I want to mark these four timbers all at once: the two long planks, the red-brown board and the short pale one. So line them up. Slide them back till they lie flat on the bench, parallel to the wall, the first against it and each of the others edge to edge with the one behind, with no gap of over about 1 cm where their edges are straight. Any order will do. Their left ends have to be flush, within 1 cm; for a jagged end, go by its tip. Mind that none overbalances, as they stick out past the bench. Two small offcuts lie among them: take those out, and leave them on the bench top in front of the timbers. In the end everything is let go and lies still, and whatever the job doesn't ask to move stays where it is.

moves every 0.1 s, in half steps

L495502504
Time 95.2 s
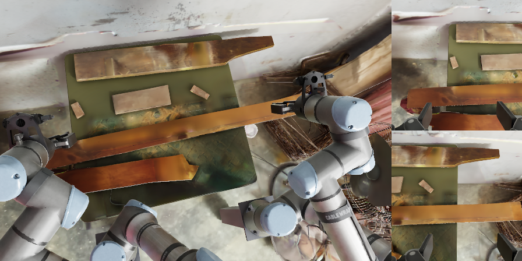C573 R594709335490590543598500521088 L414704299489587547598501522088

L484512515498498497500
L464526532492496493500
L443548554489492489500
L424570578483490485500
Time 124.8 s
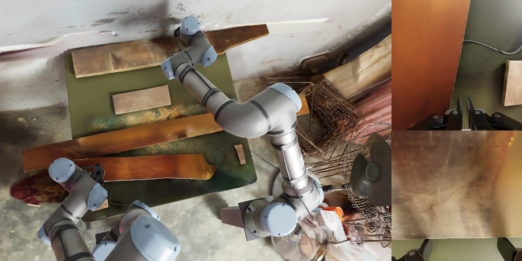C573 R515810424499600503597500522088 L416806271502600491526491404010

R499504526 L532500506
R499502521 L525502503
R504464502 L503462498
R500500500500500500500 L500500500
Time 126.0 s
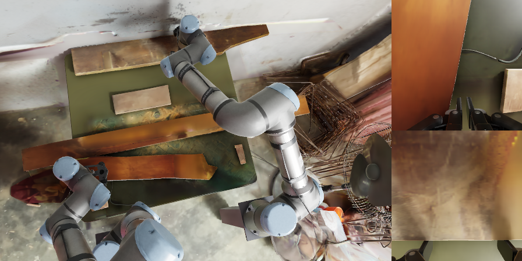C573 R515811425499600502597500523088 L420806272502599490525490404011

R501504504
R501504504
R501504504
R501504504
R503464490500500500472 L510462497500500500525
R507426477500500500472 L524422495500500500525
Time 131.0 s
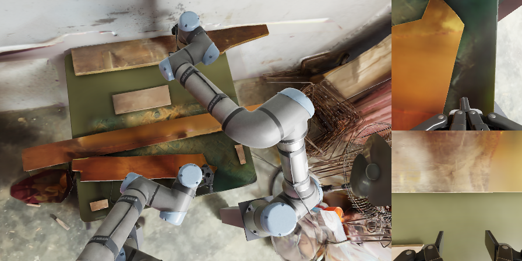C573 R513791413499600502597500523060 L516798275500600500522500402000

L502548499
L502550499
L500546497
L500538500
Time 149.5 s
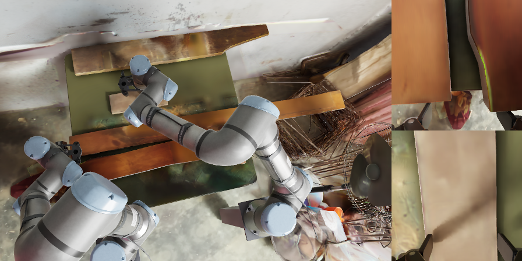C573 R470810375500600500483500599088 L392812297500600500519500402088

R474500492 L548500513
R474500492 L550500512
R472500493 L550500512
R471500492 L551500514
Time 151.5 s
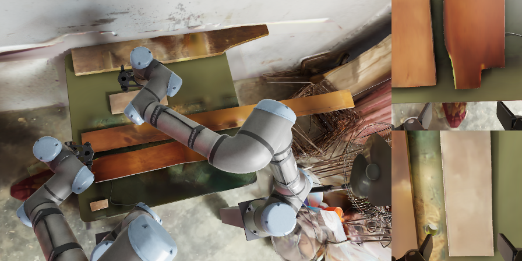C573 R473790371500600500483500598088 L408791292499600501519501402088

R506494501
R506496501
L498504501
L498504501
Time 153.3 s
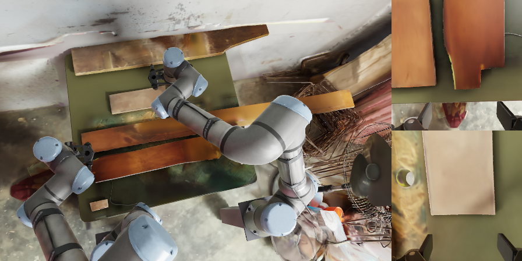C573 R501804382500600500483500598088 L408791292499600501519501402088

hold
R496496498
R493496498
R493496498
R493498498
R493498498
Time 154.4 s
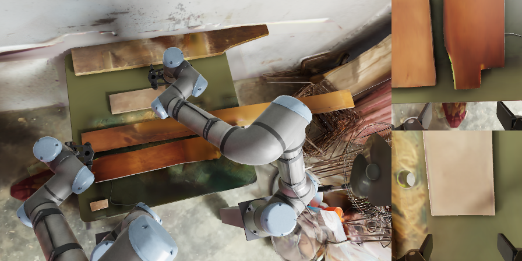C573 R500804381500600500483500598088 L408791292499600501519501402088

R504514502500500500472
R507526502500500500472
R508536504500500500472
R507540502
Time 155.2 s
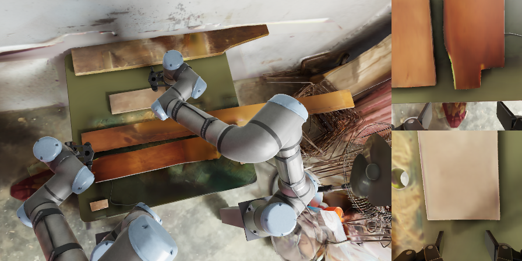C573 R500809381500600500483500598060 L408791292499600501519501402088

R458508492
R454506490
R454504490
R453504488
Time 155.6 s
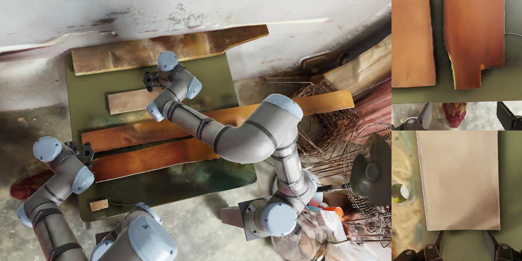C573 R495809381500600500483500598060 L408791292499600501519501402088

R451504489
R450504488
R453504488
R453504488
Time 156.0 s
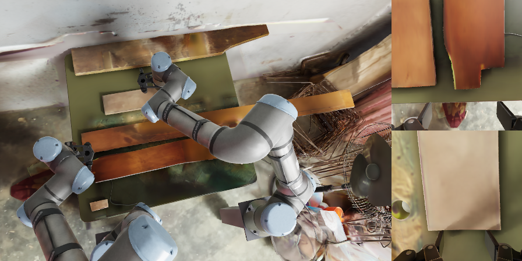C573 R489809379500600500483500598060 L408791292499600501519501402088

R453504488
R452504487
R452504487
R452504487
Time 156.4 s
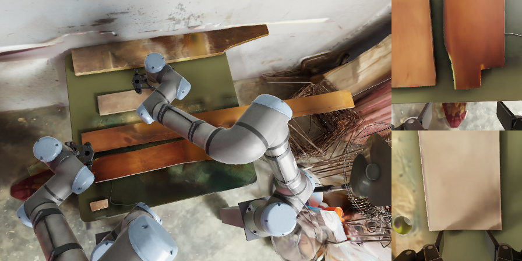C573 R483809378500600500483500598060 L408791292499600501519501402088

R452504487
R452504487
R453504488
R453504488
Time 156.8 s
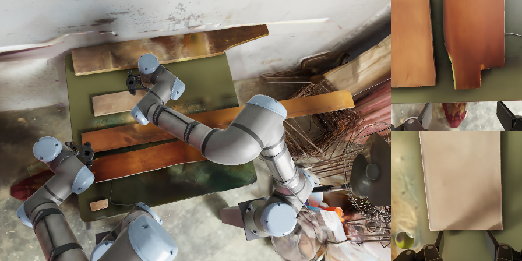C573 R477809377500600500483500598060 L408791292499600501519501402088

R453504488
R453504488
R452504487
R450504488
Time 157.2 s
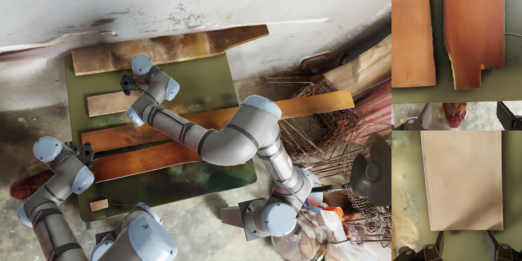C573 R471809376500600500483500598060 L408791292499600501519501402088

R450506488
R450506488
R453506488
R457504487
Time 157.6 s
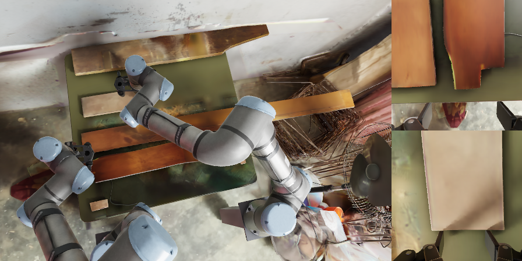C573 R466809375500600500483500598060 L408791292499600501519501402088

R500500500
R500500500
R507500502
R507500502
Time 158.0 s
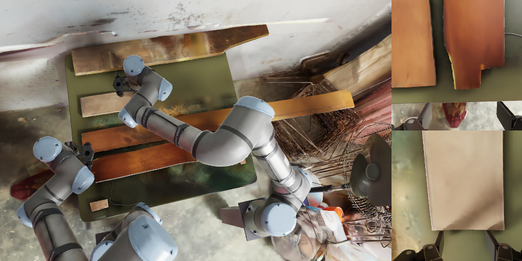C573 R465809374500600500483500598060 L408791292499600501519501402088

R507500502
R506500501
hold
hold
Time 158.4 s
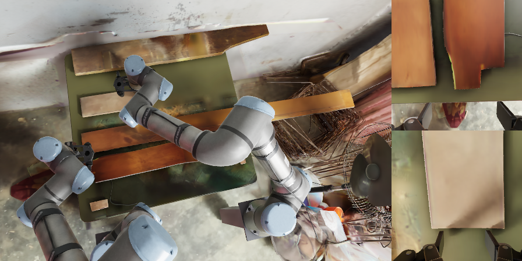C573 R466809374501600500483500598060 L408791292499600501519501402088

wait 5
R492500499
R485500497
R479500496
R475500494
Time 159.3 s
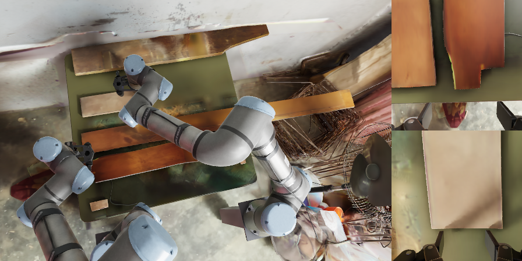C573 R465809374500600500483500598060 L408791292499600501519501402088

R474504492
R474504492
R477506493
R482506493
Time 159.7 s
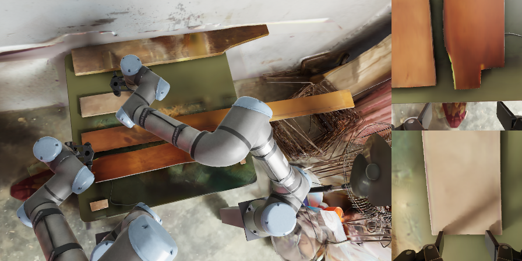C573 R462808374500600500483500598060 L408791292499600501519501402088

R502468496
R520428500
R552394493500500500528
R579368488500500500528
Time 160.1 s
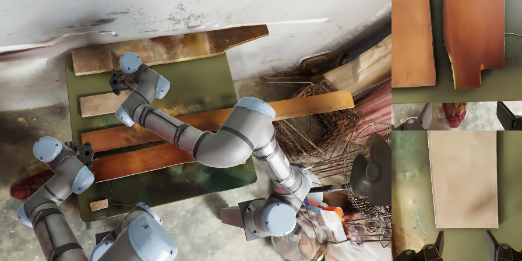C573 R464801373500600500483500598060 L408791292499600501519501402088

R578388483500500500528
R569412482500500500528
R547444486500500500517
R528468491
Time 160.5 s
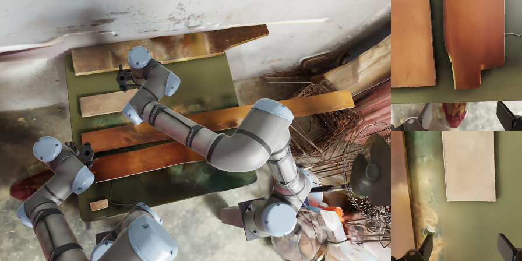C573 R472790372500600500483500598088 L408791292499600501519501402088

R516484495
R508494497
R504498499
hold
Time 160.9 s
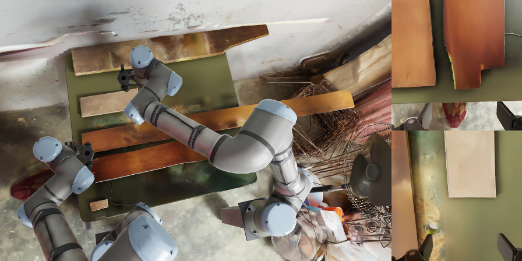C573 R473788371500600500483500598088 L408791292499600501519501402088

hold
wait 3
R495510504500500500472
R490522507500500500472
R486532511500500500472
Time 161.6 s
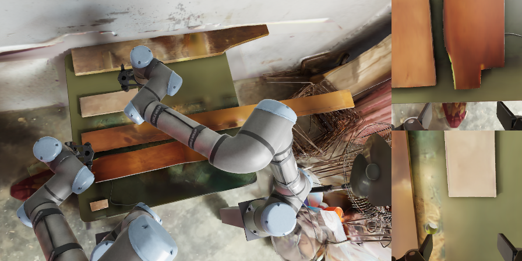C573 R473789371500600500483500598088 L408791292499600501519501402088

R483540513
R481544515500500500483
R479546516
R478546514
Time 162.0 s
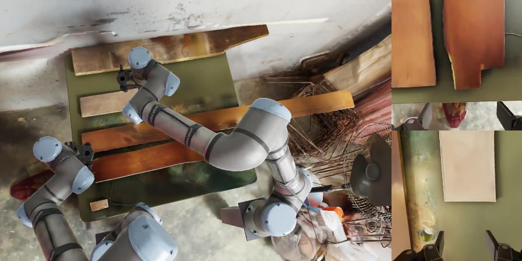C573 R471794373500600500483500598060 L408791292499600501519501402088

R481540512
R481540512
R483542513
R484542512
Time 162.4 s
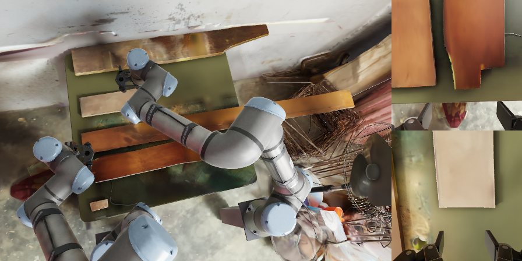C573 R469798374500600500483500598060 L408791292499600501519501402088

R486546511
R487548510
R489548509
R492548506
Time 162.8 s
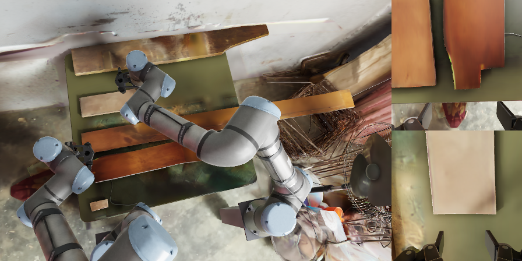C573 R468804376500600500483500598060 L408791292499600501519501402088

R494548505
R495540504
R498534501
R497528500
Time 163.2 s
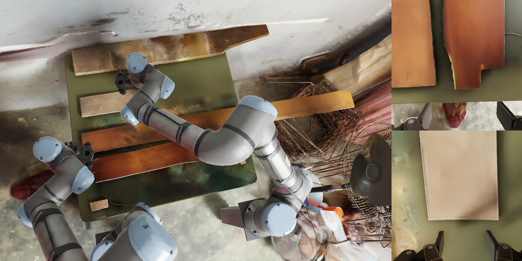C573 R467808376500600500483500598060 L408791292499600501519501402088

R494522499
R490516497
R486512495
R482508496
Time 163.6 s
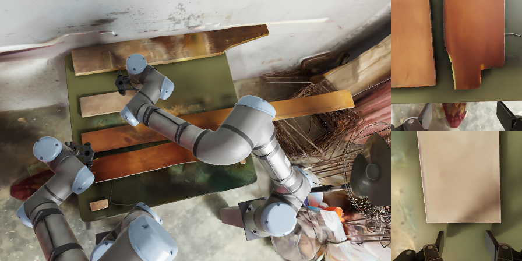C573 R467810376500600500483500599060 L408791292499600501519501402088

R478504494
R478504494
R478504494
R478504494
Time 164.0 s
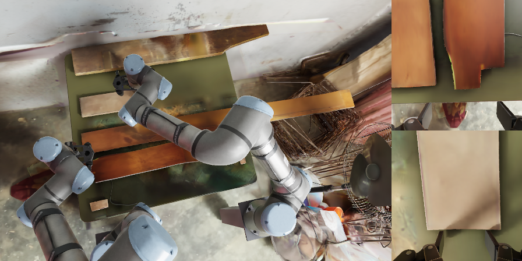C573 R465810376500600500483500598060 L408791292499600501519501402088

R478504494
R478504494
R478504494
R482504493
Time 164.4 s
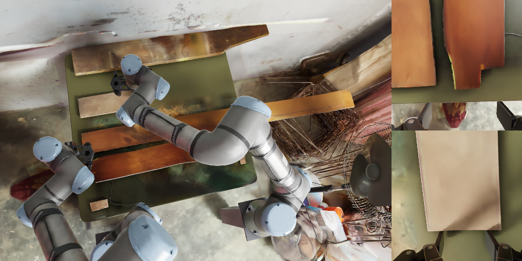C573 R462810375500600500483500599060 L408791292499600501519501402088

R486504495
R504466499
R520426503
R551394494501500502528
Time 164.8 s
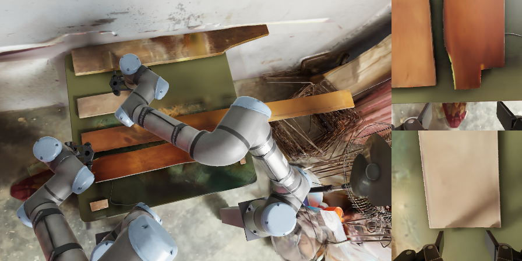C573 R462808375500600500483500598060 L408791292499600501519501402088

R579368488501500502528
R578386483501500502528
R568410483500500500528
R546442488500500500517
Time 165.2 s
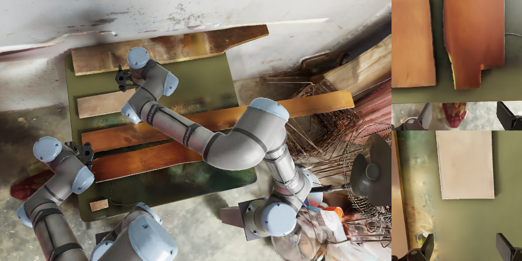C573 R471793373500600500483500598087 L408791292499600501519501402088

R527466492
R515484496
R508492497
R504496499
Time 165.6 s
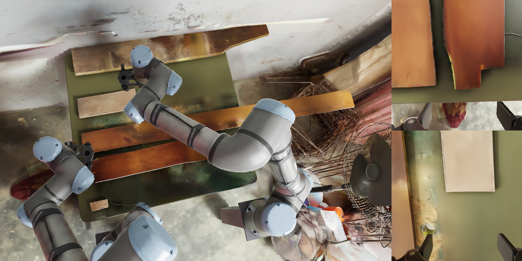C573 R473790373500600500483500598088 L408791292499600501519501402088

hold
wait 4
R508502501500504500500
R540502507500516500500
R589504510500532500500
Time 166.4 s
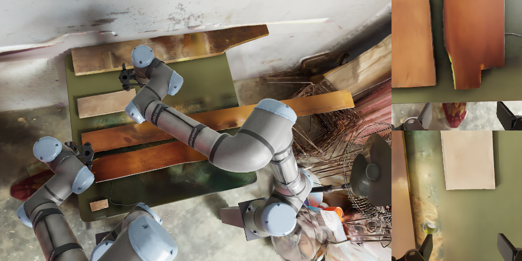C573 R475790373500600500485500599088 L408791292499600501519501402088

R645504515500554500500
R704508510500574500500
R757512500500592500500
R712512494500576500500
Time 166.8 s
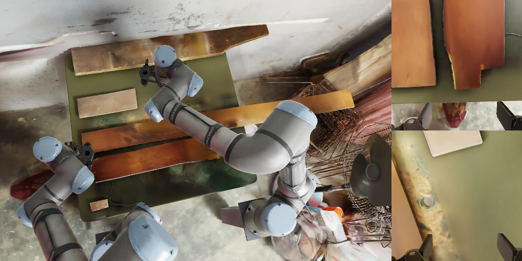C573 R497791374500600500512500599088 L408791292499600501519501402088

R741518476500586500500
R767524454500596500500
R717520457500578500500
R745528435500590500500
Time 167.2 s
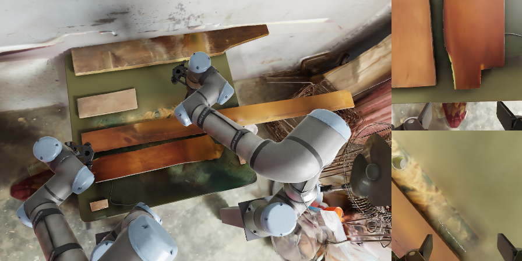C573 R527793370500600500547500588088 L408791292499600501519501402088

R763534409500598500500
R710530422500580500500
R725536398501588502500
R726540380500590500500
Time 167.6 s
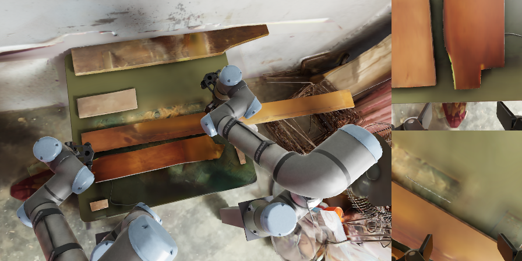C573 R555797360500600500576500566088 L408791292499600501519501402088

R676532400500572500500
R676536388500574500500
R659536385500570500500
R644536389500564500500
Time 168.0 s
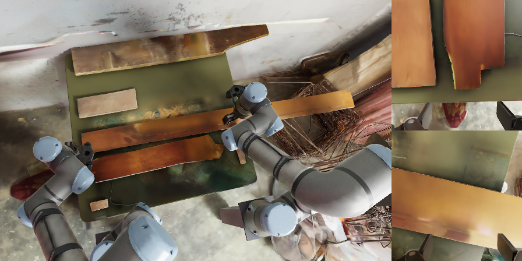C573 R577801347500600500592500539088 L408791292499600501519501402088

R613530408500552500500
R575520437500536500500
R544512462500522500500
R523506480500512500500
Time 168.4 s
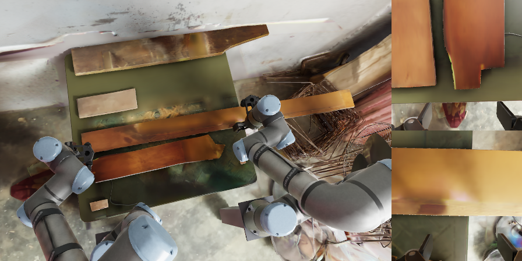C573 R588804338500600499598500522088 L408791292499600501519501402088

R511504491
R505502496
hold
hold
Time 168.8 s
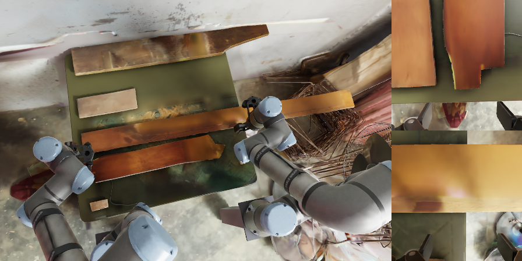C573 R589804337500600499598500520088 L408791292499600501519501402088

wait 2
L501502502
L505502504500496500500
L512502506499492498500
L520502507499488498500
L530504510499484498500
L539504511499478498500
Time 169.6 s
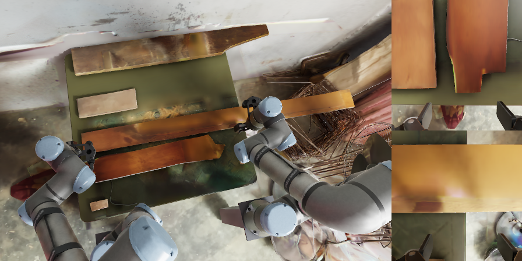C573 R589804337500600500598500520088 L410791293500600500523500403088

L548504513500474500500
L558506513500468500500
L565506513500464500500
L571506514500460500500
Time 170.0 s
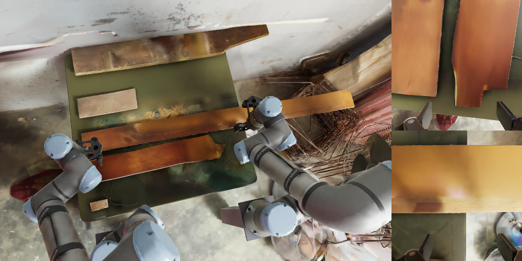C573 R589804337500600500598500520088 L416792295500600500535500406088

L578508513499456498500
L584508511499454498500
L589508510499450498500
L594508508499448498500
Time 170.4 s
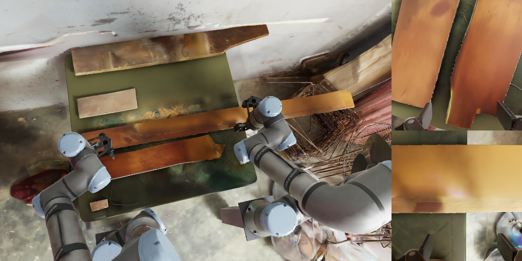C573 R589804337500600500598500520088 L424793296500600500550500414088

L598508506499446498500
L601510503499444498500
L603510499497442500500
L605510495497440500500
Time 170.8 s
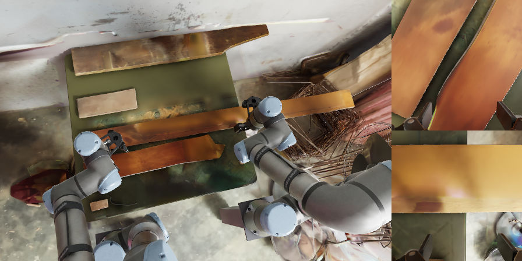C573 R589804337500600500598500520088 L438794297501600499571499430088

L607510491498440501500
L606510487498438501500
L603510484498438501500
L603510479498438501500
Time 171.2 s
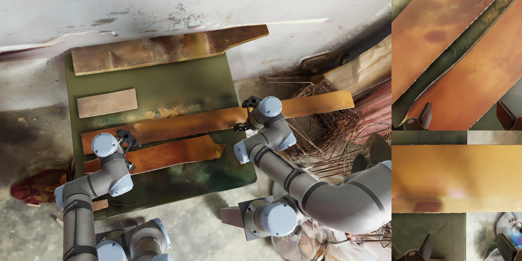C573 R589804337500600500598500520088 L449795296501600499585499447088

L600510476498440501500
L598510473498442501500
L594510471498442501500
L590510469498444501500
